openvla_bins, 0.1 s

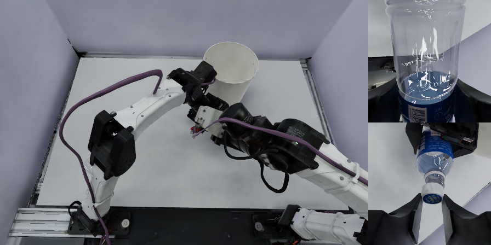R 147 24 604, -19 -18 97, 37 -92 -10, 28. L 130 6 728, 54 47 70, 65 -76 1, 56. Camera 799, 1 -47 -88

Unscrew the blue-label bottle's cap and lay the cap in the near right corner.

128 128 128 128 128 128 0 128 128 128 128 128 128 41
